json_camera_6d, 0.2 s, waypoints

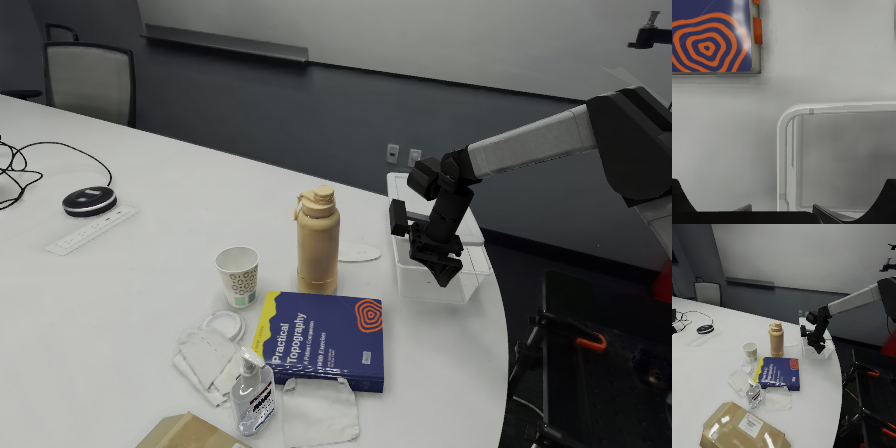R 220 102 774, -21 81 55, 8 -55 83, 53. Camera 619, 4 -82 -57
{"arm": {"position": [0.220, 0.102, 0.774], "rotation": [-0.975, -0.218, -0.051, 0.080, -0.551, 0.831], "gripper": 0.053}}

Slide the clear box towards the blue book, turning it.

{"arm": {"position": [0.220, 0.102, 0.774], "rotation": [-0.975, -0.218, -0.051, 0.080, -0.551, 0.831], "gripper": 0.008}}
